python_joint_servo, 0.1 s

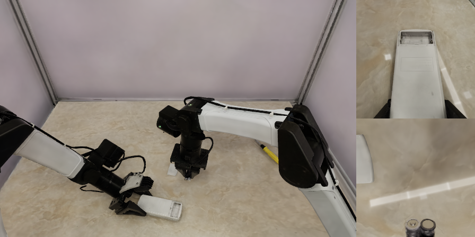R joints 53 133 116 -72 0 67, 276 -34 66, 2 2 -100, -24 -97 -3, 19. L joints -36 107 42 3 46 54, 206 97 13, -17 -77 -61, -98 21 0, 54. Camera -174 -3 670, 76 0 -65, 0 -100 0
right.servo_j([0.917, 2.316, 2.032, -1.256, -0.001, 1.163])
right.gripper.move(0.019)
left.servo_j([-0.623, 1.867, 0.731, 0.053, 0.809, 0.938])
left.gripper.move(0.054)

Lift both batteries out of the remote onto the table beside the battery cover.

right.servo_j([0.865, 2.368, 2.046, -1.247, -0.009, 1.089])
right.gripper.move(0.014)
left.servo_j([-0.629, 1.858, 0.720, 0.061, 0.801, 0.925])
left.gripper.move(0.014)
